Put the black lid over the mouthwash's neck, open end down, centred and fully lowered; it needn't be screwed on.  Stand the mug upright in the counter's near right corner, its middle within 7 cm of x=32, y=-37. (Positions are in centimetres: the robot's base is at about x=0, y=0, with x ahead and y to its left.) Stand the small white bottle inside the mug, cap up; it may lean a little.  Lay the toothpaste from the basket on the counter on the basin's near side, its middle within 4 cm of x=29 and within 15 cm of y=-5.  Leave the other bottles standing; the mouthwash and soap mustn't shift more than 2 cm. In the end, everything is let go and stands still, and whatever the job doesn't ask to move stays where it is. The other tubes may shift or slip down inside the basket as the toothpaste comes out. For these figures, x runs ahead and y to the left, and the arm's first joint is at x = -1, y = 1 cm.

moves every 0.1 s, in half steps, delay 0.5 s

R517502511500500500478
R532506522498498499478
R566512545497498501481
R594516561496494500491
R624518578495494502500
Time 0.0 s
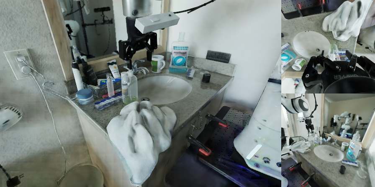C530 R501547379502599516421511440088e606447323

R643518588494492504500
R653520590496492505500
R656520589495490507500
R655522586495490507500
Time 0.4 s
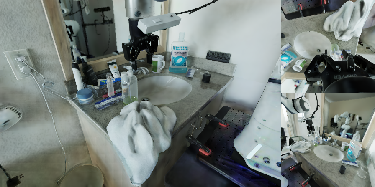C530 R505549382503599515421511440066e607447324

R653522585496490505500
R652522587498490504500
R651522589498490504500
R651522589498488504500
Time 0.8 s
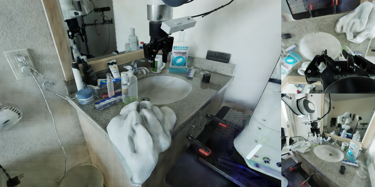C530 R524552396504599511422510438066e612447322

R651522591497488501500
R650526593497488501500
R646530596497488501500
R643538599496488500500
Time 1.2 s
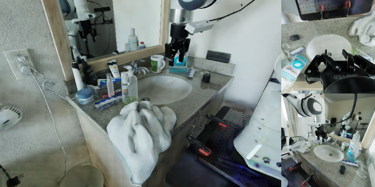C530 R546556410502600506423505436066e617448321

R641542602494488498500
R628550599495490496500
R617558594495492496500
R595562579498494495500
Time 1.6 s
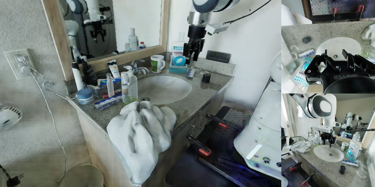C530 R568559423500600503426502433066e618448323

R576564566500494496500
R551556549
R534548538
R518530525
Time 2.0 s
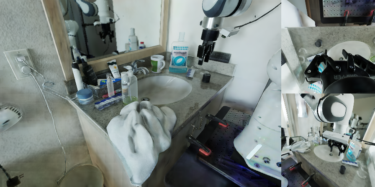C530 R588565436498600501428499431066e616447331

R509514519
R505502515
R504496512
R504496510
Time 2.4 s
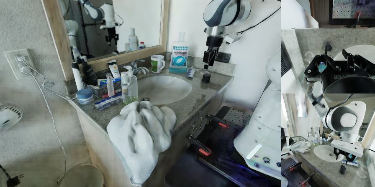C530 R599574444501600500429501430066e612447342

R503496508
R504498506
R504500506
hold
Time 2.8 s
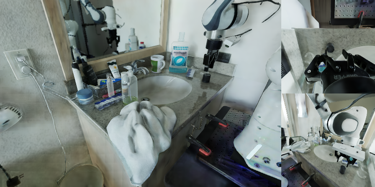C530 R600577445502600499429501429066e610447346

hold
hold
hold
hold
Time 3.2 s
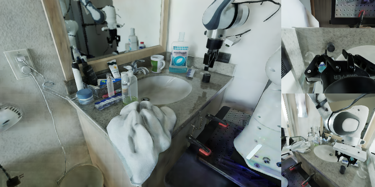C530 R601577446501600500430501429066e610447346

hold
hold
R504512506
R509526515
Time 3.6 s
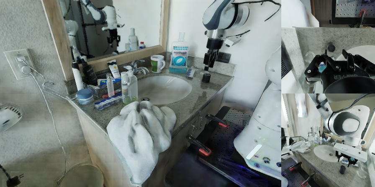C530 R601577447500600500430500429066e609447347

R511544515
R512558514
R510566508
R505568504
R503558503
R502548501
R498528499
R496514498
